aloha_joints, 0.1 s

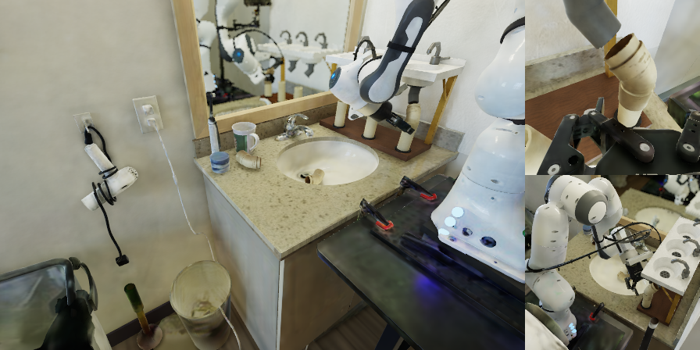R joints -8 18 1 -139 -64 114 -25, 357 -235 119, -32 -78 -53, -93 38 0, 88. Camera -159 633 489, 74 -40 -55, -48 -88 -1
[-0.139, 0.311, 0.012, -2.435, -1.119, 1.987, -0.439, 1.00]

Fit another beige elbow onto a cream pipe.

[-0.086, 0.271, 0.058, -2.420, -1.035, 1.932, -0.418, 1.00]
